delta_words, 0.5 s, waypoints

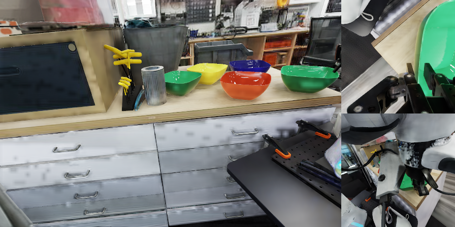R 670 220 671, -29 94 19, -78 -34 52, 22. Camera 311, -4 47 88, 100 8 0

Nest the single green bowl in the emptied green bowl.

R left 7 up 7 near 1 tipleft 1 close 21
